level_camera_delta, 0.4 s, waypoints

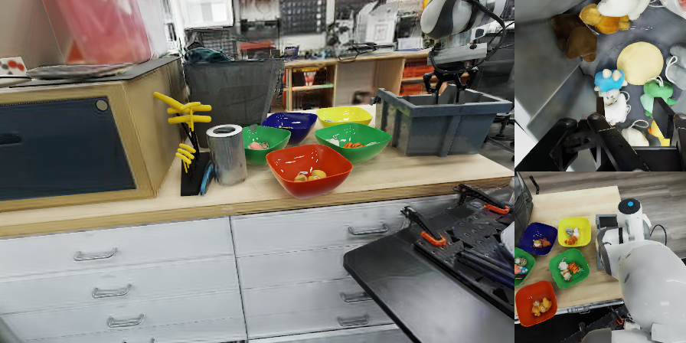R 611 246 876, 20 98 3, -84 15 51, 50. Camera 398, -3 47 88, 100 7 0

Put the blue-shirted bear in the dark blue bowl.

R520551506500509495500
